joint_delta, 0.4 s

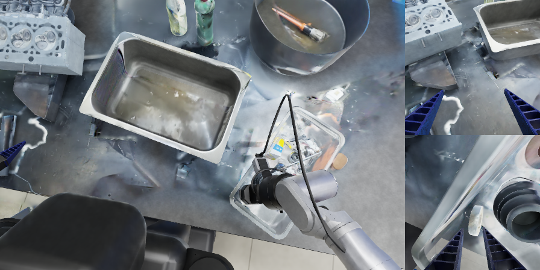R joints 113 -108 -100 -130 67 -55 102, 199 -300 65, -4 31 -95, 20 -93 -31, 34. L joints 65 51 69 -130 125 51 136, 251 420 217, 77 -30 -57, -37 -93 -2, 103. Camera 182 -169 874, 24 6 -97, 17 -98 -2

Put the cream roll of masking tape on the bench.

R511481511499526522516494
